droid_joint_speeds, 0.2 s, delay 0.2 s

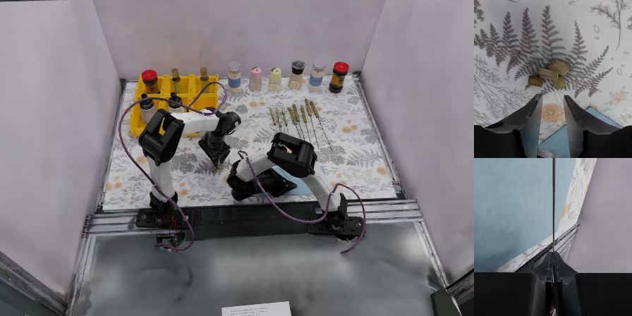R joints 75 125 70 -88 44 61, 138 -155 47, 53 -73 -43, 27 -34 90, 1. L joints -39 97 64 -56 -15 -82, 232 131 44, 17 19 -97, 69 -72 -2, 24. Camera -593 17 1155, 61 3 -79, 4 -100 0

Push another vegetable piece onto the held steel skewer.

[0.00, 0.00, 0.00, 0.00, 0.00, 0.00, 1.00, 0.03, -0.20, -0.16, 0.21, 0.43, 1.90, 0.74]
